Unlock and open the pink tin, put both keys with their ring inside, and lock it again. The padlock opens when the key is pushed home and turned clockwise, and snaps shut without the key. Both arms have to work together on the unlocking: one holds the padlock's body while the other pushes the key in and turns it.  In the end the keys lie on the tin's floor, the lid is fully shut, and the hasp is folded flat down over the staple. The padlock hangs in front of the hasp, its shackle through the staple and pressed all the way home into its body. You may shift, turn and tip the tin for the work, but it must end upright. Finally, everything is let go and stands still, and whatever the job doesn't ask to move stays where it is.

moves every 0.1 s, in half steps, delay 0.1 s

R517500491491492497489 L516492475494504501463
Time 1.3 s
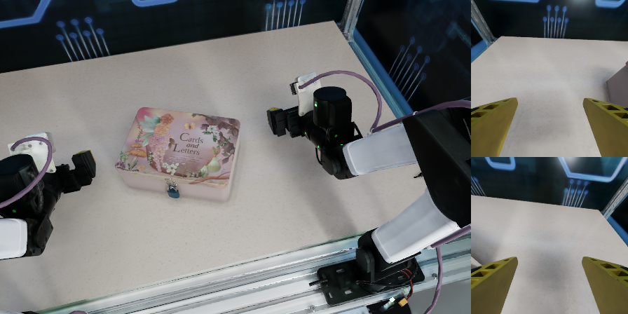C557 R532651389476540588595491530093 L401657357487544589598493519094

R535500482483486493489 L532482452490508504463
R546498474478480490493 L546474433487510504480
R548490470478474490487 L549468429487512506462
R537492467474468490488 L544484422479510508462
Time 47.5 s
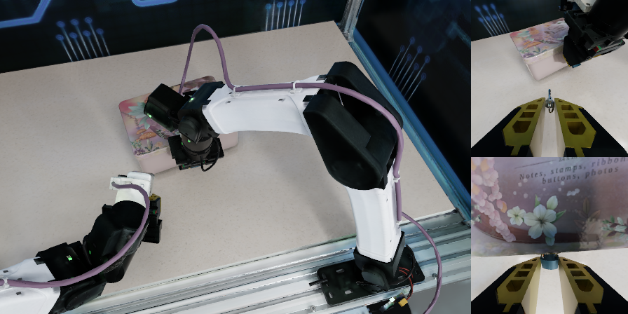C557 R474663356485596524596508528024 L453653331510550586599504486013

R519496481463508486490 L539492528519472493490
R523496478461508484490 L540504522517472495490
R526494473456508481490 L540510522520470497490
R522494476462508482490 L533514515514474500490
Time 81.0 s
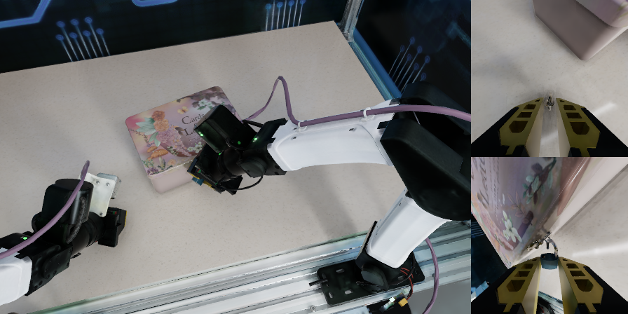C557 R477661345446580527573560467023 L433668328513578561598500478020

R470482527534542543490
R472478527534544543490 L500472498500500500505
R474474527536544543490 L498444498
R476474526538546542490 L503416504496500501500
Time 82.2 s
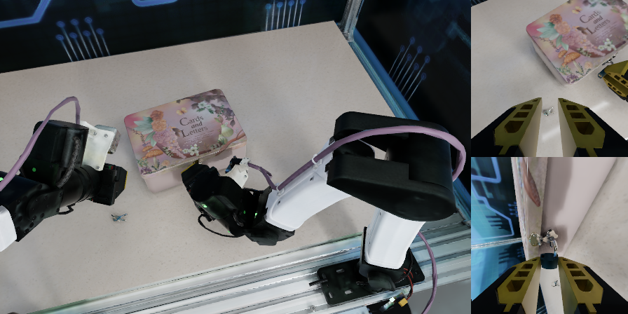C557 R472659345445543572532590470023 L438644339514581557597500476023

R505494515512514510490 L538492518473502507500
R504500513509510507490 L541504524471502507500
R506504511509510505490 L543506529473500507500
R505504507507508505490 L549506536475500506500
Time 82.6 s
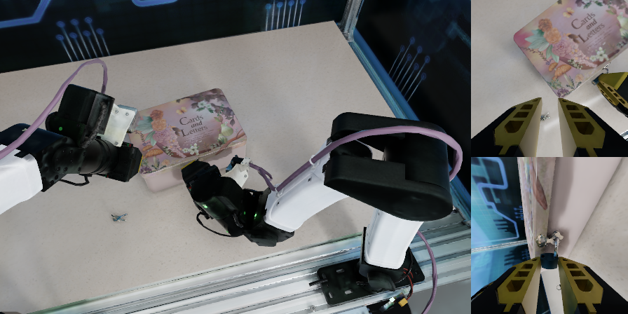C557 R472657347447539575527592471023 L445643346513587548596501472023

R505504505505504503490 L546504531475500506500
R503502504 L546502533475500506500
L531502513479498506500
R498498502 L523504502481498505500
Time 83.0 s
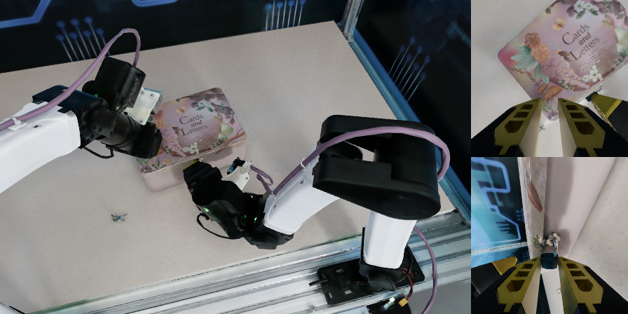C557 R473658347448537577525593472023 L452644356512591541595501469023

R498496502 L519504495481498505500
R498494500 L523504502481498505500
R498496500 L522504500483498505500
L519504495483496505500
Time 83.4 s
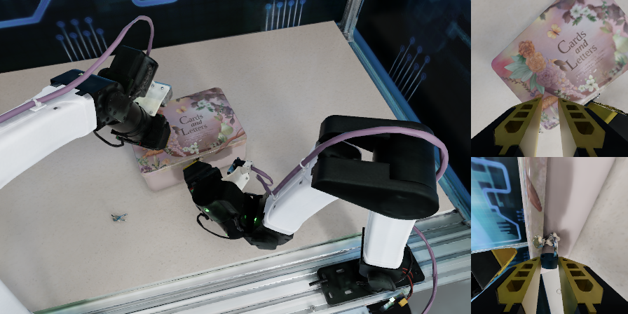C557 R473658347448537577525593472023 L456645360511592537595501469023

L515504491483496505500
L515502491485496505500
L512504490485498505500
L512504490485498505500
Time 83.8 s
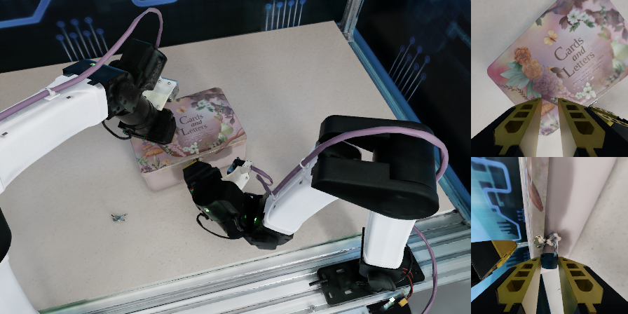C557 R472658347448537577525593473023 L458645362511593534595501469023

L512504488485498505500
L509504484487498504500
L505504479487498504500
L504502477489496504500
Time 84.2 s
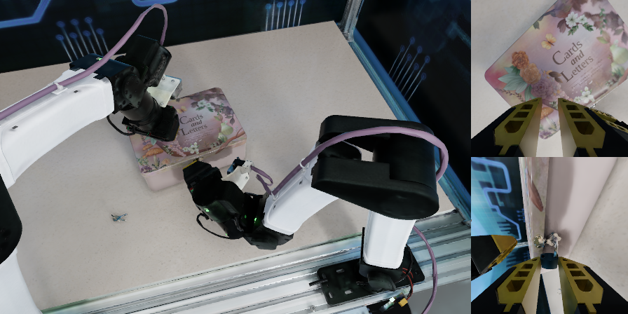C557 R472658347448537577525593473023 L459645364510594532595500468023

L505502479489496504500
L505502481490496504500
L501502482490498504500
L497504484492498503500
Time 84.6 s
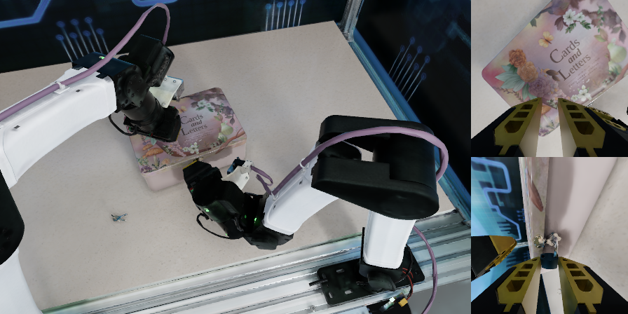C557 R472658347448537577525593473023 L460645363510595531595500469023

L494504491494498503500
L495502495
hold
hold
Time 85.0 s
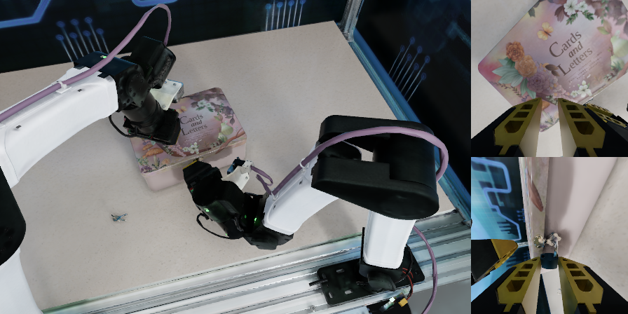C557 R472658347448537577525593473023 L460646361509596527595500470023

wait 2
R498502500 L500504502
R498504498500502500490 L500512502
R498506498 L500518502
R498508500 L500524502
R500508502 L500524502
R500510502500506500490 L500528502
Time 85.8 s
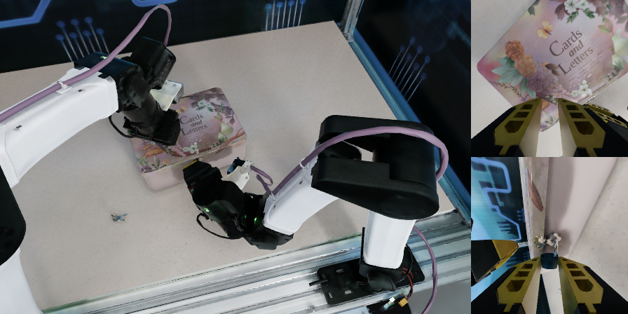C557 R472658347448537577525593473023 L459646360508596527595500470023

R500510502500506500490 L503530504
R498510502500506500490 L503528504
R498510502500506500490 L503528506
R500508502500506500490 L503530506
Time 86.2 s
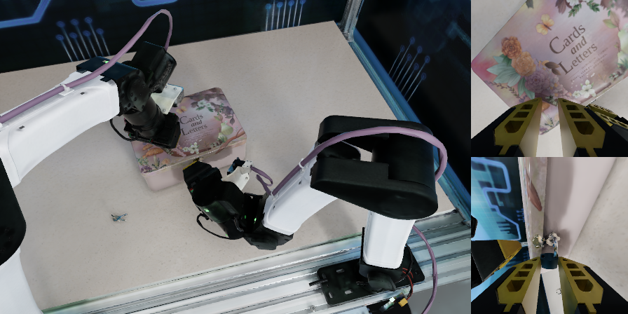C557 R472658347448537577525593473023 L459648360508596527595500470023

R498506502500506502490 L503528504
R498506502500506502490 L503526504
R499504504500506502490 L503520504
L503518504
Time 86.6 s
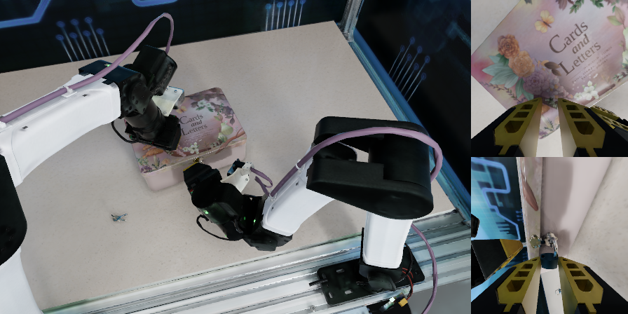C557 R473660347449537578525593472023 L459650360508596527595500470023

R498496502 L503518504
R496494503 L500518502
R496494501 L500514502
R496496501 L503506504
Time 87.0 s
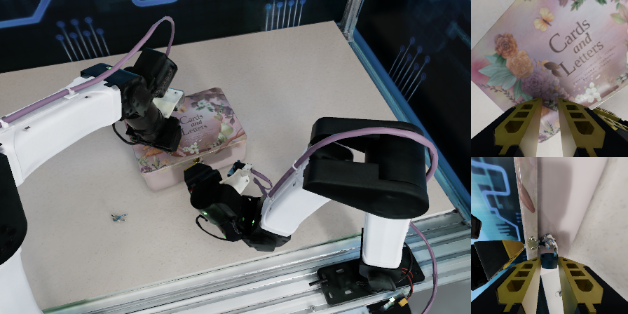C557 R473660347450537578524593472023 L459652360509596527595500470023

L503502504
hold
hold
hold
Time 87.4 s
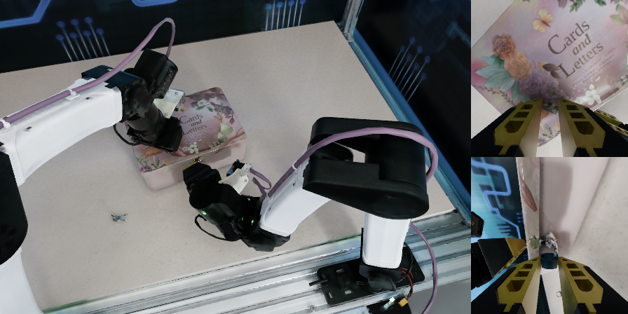C557 R472659347450536579524593472023 L460652361509596528595500470023

hold
L500508498
L499514496
R502498500 L499512496
R502496500 L497512496
R504494501 L497512492
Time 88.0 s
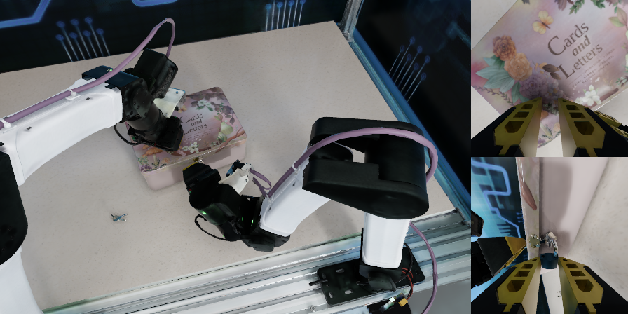C557 R472659347450536579524593472023 L460652362510595529595500469023

R504492501 L497512492
R507492503 L497512492
R511490504 L497512492
R515490504 L497514492
R517490503 L497512492
R521488505 L497512492
R525488504 L497512492
R527488506 L497512492
R527490506 L497512492
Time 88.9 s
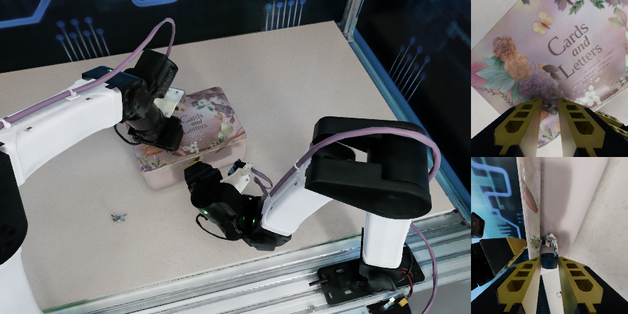C557 R474659348451536579523593472023 L460652362510595529595500469023

R523492504 L494512491
R516492501 L495512493
R512490500 L497512492
R510490498 L494512491
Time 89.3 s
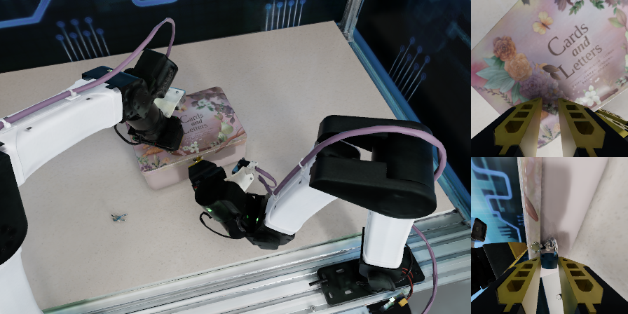C557 R475659349452536580524593472023 L460652362510595530595500469023

R510490498 L494512491
R510492498 L494512491
R508492499 L494512491
R502496498 L494512491
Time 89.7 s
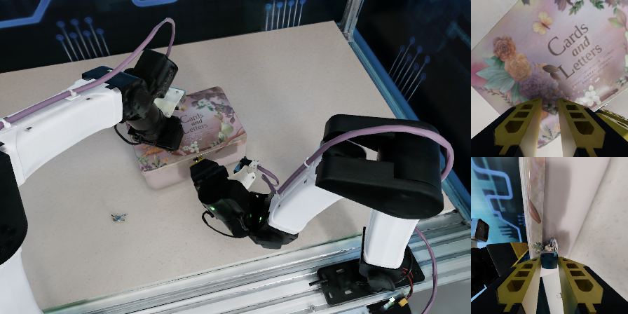C557 R476658349450536579524593472023 L460652362510595530595500469023

L494512491
L494512491
L494512491
L494512491
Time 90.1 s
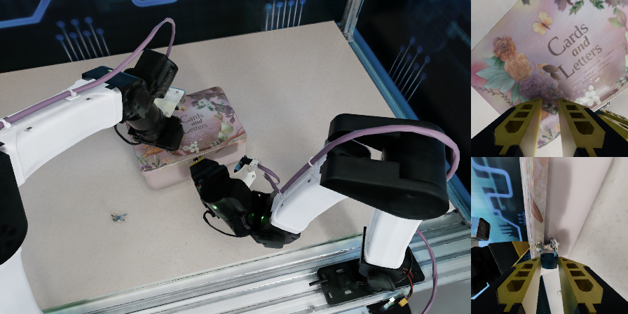C557 R476658348449536578524593472023 L460652362510595530595500469023

L494512491
L494512491
R510500498 L494512491
R517500495 L494512491
R524496486 L494498491
R523492480 L494486491
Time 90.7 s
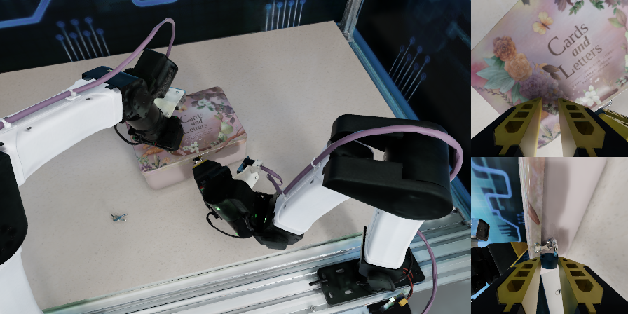C557 R478658348450537578525593472023 L460652362510595530595500469023

R528490473 L494472491
R533492468 L494458491
R552494485 L498450486500496500500
R569496511 L502446486508492499500
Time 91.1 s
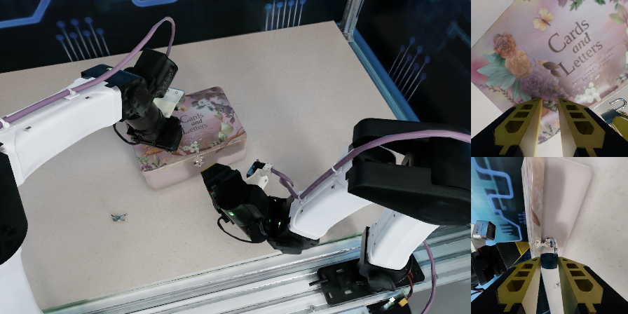C557 R483657344448536577525593473023 L460651361509596528595500470023

R565498523500506498490 L501452484510492498500
R563498534 L500448474518486497506
R558496533 L497442468528478495506
R558498529 L500434474535476494500
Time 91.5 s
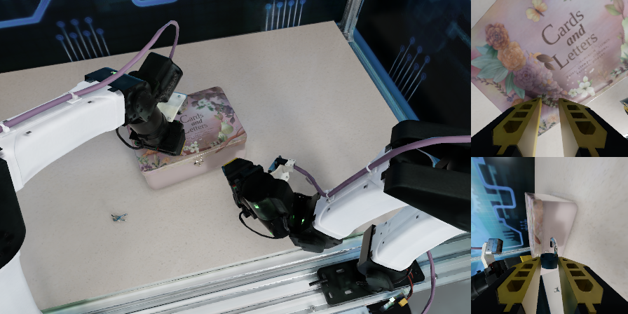C557 R495656348452537579524593471023 L461652357508596527596500472026

R556496529500494500490 L506430487543472491505
R551492528500490502490 L510432496547470490505
R547494526500490502490 L504440499543470491500
R549496526500488502490 L508444501545468490500
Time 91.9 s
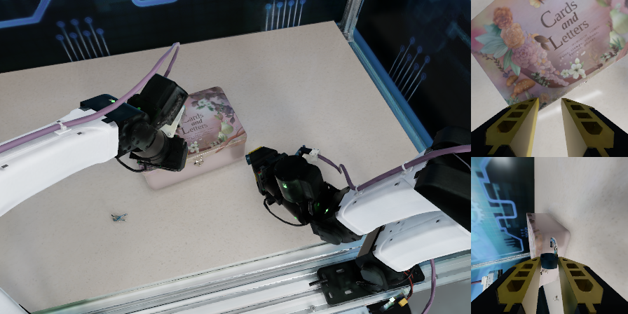C557 R508655355454537581523593470023 L463650349505592539598503480032

R547498526500486500490 L509444507547466490500
R544496523500486500490 L509446507547468492500
R518496509500484500490 L516450509552466493500
R491502493498482498490 L520454513556462493500
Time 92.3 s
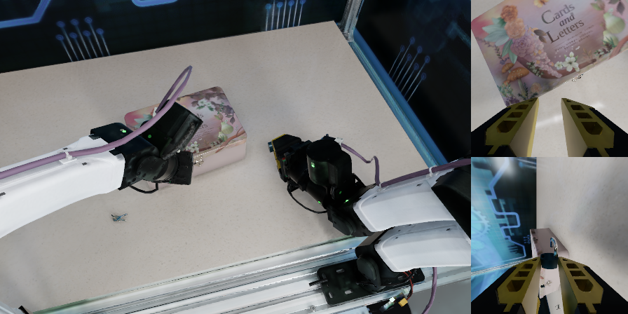C557 R521653362456535583520594472023 L466651345500585552600505492032

R481512485495484497490 L527460514558458494500
R486514488495488497490 L529464517560456494500
R490512491496492499490 L526478522560452496500
R492512491496494499490 L520496521559452498500
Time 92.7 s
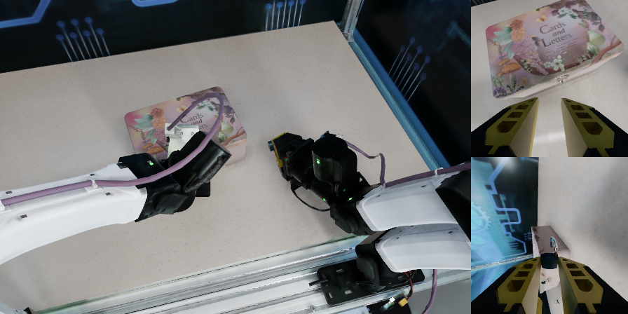C557 R519653361451535580522594472023 L472651343493574567600506504032

R495510495 L510500525555452501500
R497510496 L505492528553456501500
R498510498 L503480532549462500500
R498508498 L508466535544468497500
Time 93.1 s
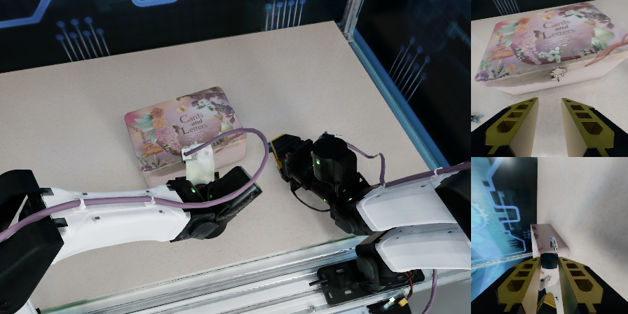C557 R518654360450536579523593472023 L475660343475558577597509523032

L512456534540474495500
L511458531536478496500
L508464525532480499500
L506470523531482501500
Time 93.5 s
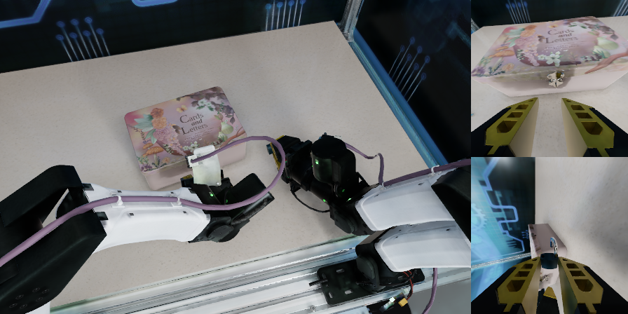C557 R518655360450537578523593471023 L477660346469549581594505533032

L508472521529482503500
L503468518525486502500
L503464516520490501500
L498460513516492501500
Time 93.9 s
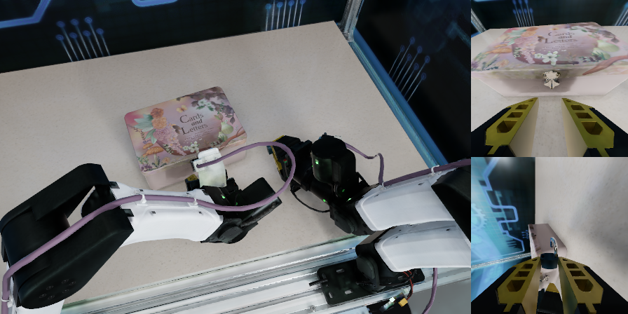C557 R518655360450537578523593471023 L478662347465545583593503537032

L498462511515492504500
L498462511513494504500
L500464510513494504500
L497470507509496505500
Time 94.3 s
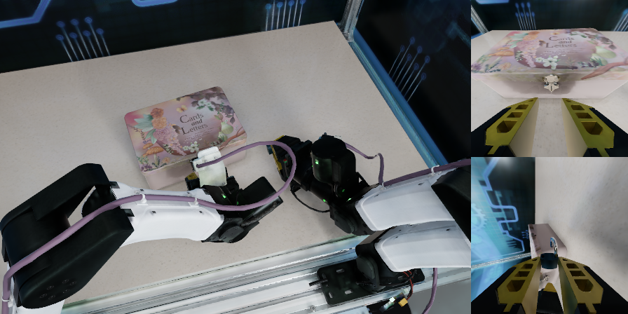C557 R518655360450537578523593471023 L479659348464541584592501539032

L494480503505496505500
L494490499
L496494499
hold
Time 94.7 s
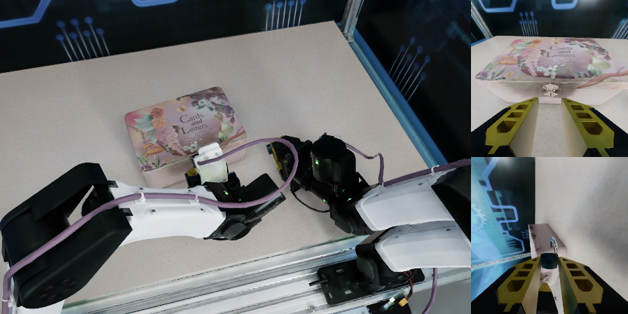C557 R518655360450537578523593471023 L478657349462538584591501541032

hold
hold
hold
hold
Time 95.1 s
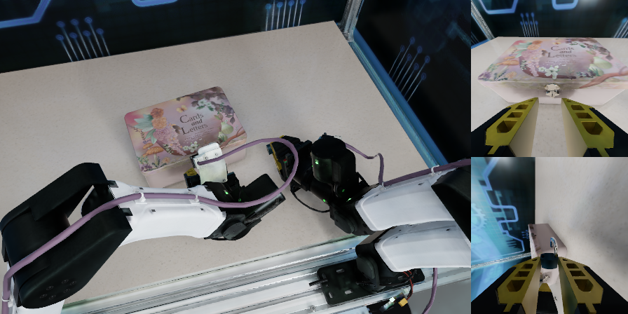C557 R518655360450537578523593471023 L478657349462538584591502541032

L503506508513502504500
L504512511524502508500
L502516510524502510500
L498522511518502509500
L496514515511502506500
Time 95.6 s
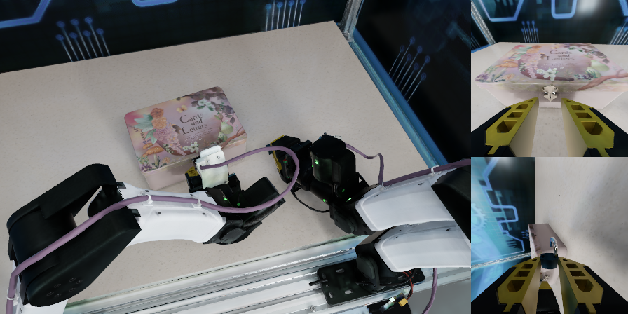C557 R518655360450537578523593471023 L478658350461529587592502540032

L496506513509500503500
L492508515507500503500
L488514514
L484516513
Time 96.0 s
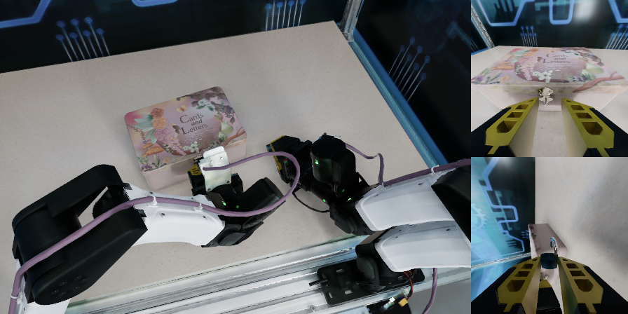C557 R518655360450537578523593471023 L480657351462526589592500539032

L482518511
L483518509
L485518505
L484518503
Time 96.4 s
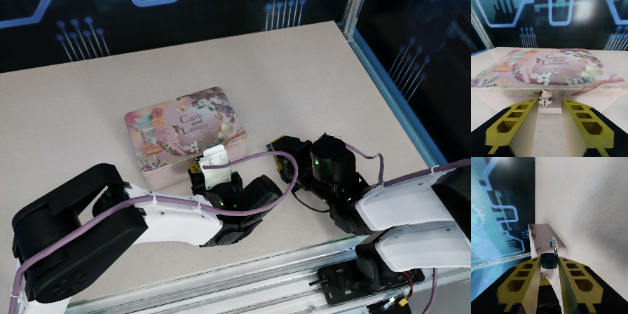C557 R518655360450537578523593471023 L480657353463525589592500539032

L484520503
L484520503
L487516504
L492508503
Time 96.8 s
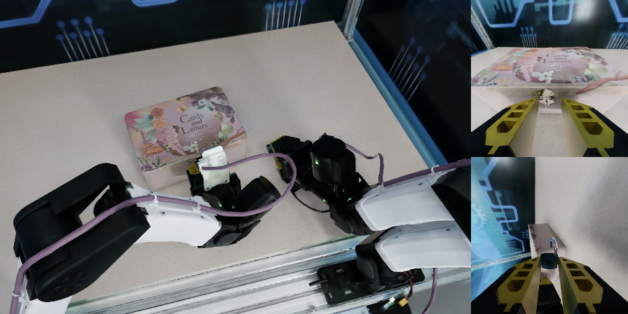C557 R518655360450537578523593471023 L478658353462525589592502539032

hold
hold
hold
hold
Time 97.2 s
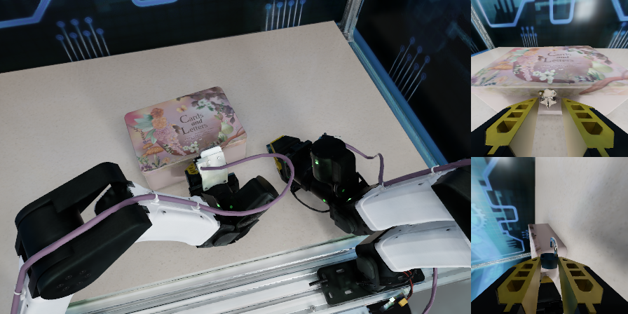C557 R518655360450537578523593471023 L478659353462525589592501539032

hold
L500500498498500500468
L500500498498500500468
L500502498498500500487
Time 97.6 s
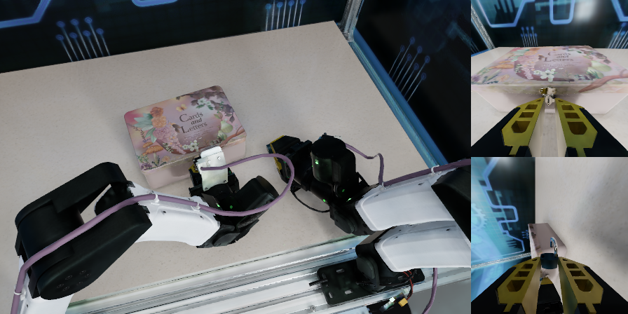C557 R518655360450537578523593471023 L478659353462525589592502539008

hold
hold
hold
hold
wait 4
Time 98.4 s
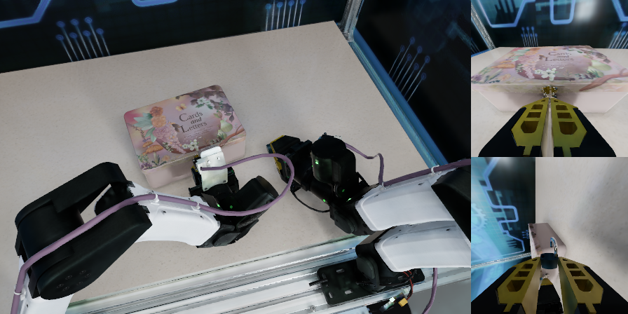C557 R518655360450537578523593471023 L477659353461525589592502540002

hold
hold
L502500502500502500514
L502500502500502500507
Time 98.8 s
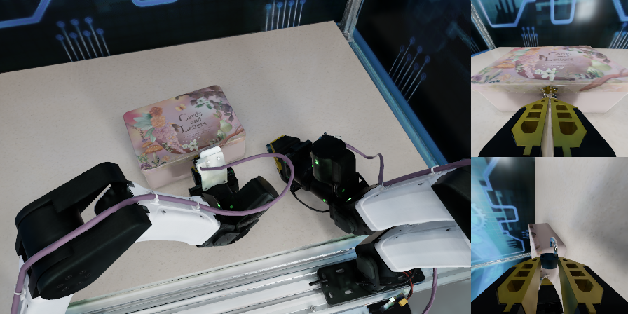C557 R518655360450537578523593471023 L477659353461525589592502540003

hold
hold
hold
hold
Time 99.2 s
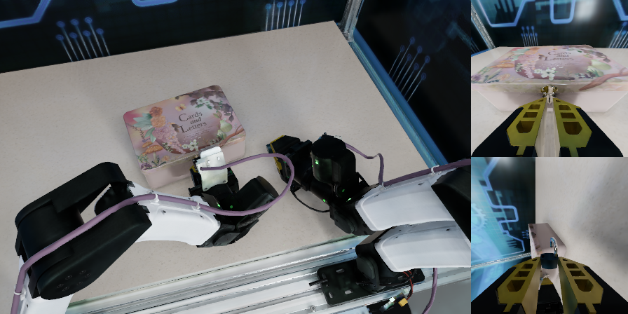C557 R518655360450537578523593471023 L477659353461525589592502540008

hold
L502498500502500498508
L502498502501500496508
L502498502501500496505
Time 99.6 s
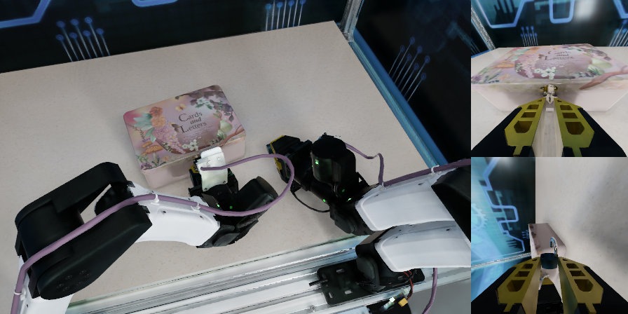C557 R518655360450537578523593471023 L477659353461525589592503539013

hold
hold
hold
L500498500502500498508
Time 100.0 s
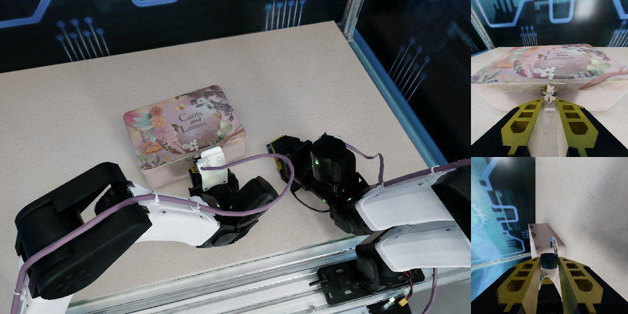C557 R518655360450537578523593471023 L477659353462525589592503539015

L500498500502500498508
L500498500500500500505
hold
hold
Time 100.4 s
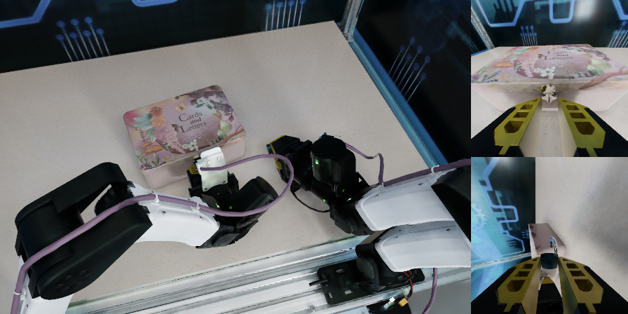C557 R518655360450537578523593471023 L477659353462525589592502539023

hold
L500498500500500500508
L500498500500500500508
hold
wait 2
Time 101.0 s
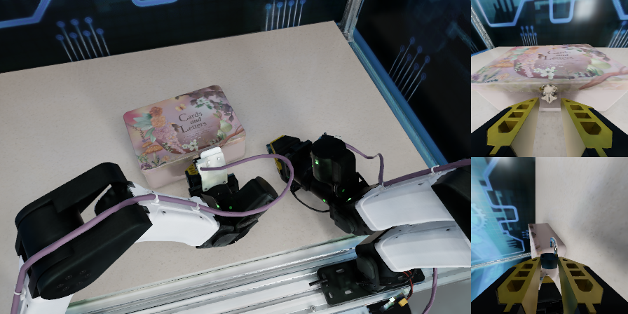C557 R518655360450537578523593471023 L477659353462525589592502539031

hold
L498498502
L497500505
L497500507
L495500509
L494502511
L492504512
L493504509
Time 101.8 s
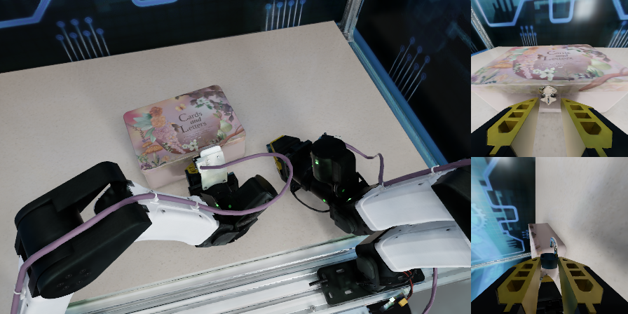C557 R518655360450537578523593471023 L477659354462525589592502539031

L495504505
L496504503
L496504503
L496504503
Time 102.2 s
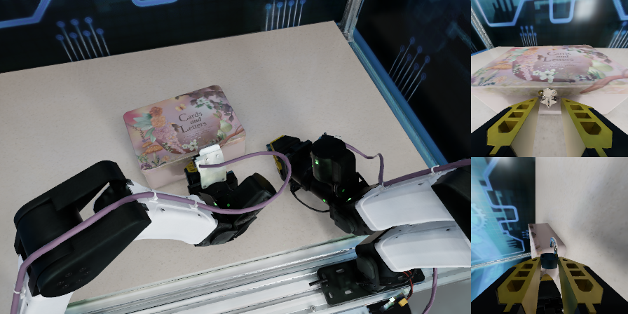C557 R518655360450537578523593471023 L477659354462525589592501539031

L496504503
L496504503
hold
hold
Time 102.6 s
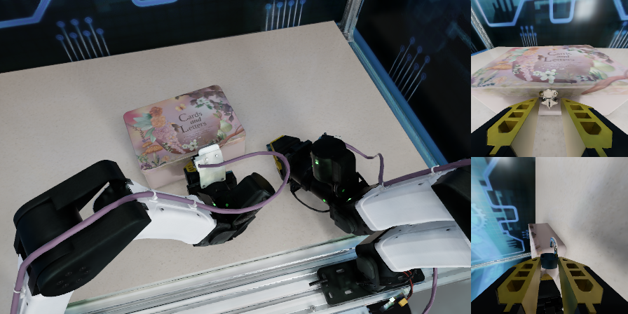C557 R518655360450537578523593471023 L476659355462525589592501539031

hold
hold
L500502498500500500495
L500502500500498500495
L500502500500498500495
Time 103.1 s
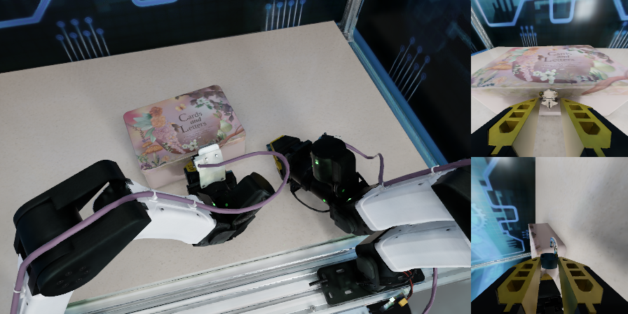C557 R518655360450537578523593471023 L476659355462525589592501539028

L500502500500500500495
L500502500500500502495
L500502500500500500495
L500502500500500500495
